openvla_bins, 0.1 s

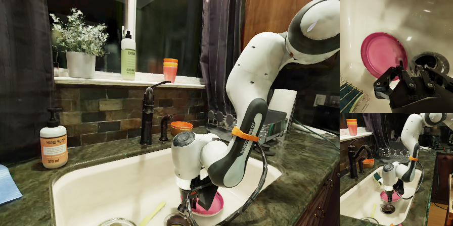R 84 381 646, 13 89 44, -56 43 -70, 34. Camera 294, 7 -98 -20

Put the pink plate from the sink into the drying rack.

128 128 128 128 128 128 88
